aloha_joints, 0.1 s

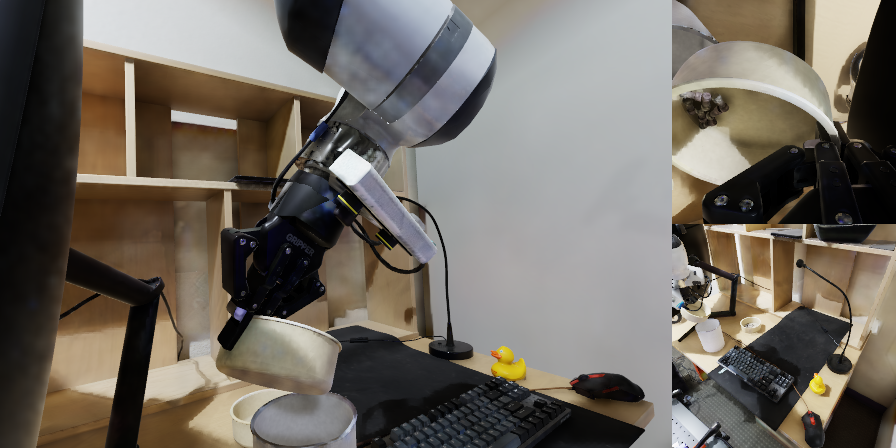R joints -3 -6 42 -142 62 155 -29, 421 366 249, 17 54 -83, -28 83 48, 6. Camera 111 450 331, 84 -54 5, -54 -84 -5
[-0.051, -0.101, 0.734, -2.477, 1.089, 2.713, -0.501, 0.07]

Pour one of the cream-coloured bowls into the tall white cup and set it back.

[-0.014, -0.114, 0.764, -2.485, 1.160, 2.759, -0.474, 0.00]
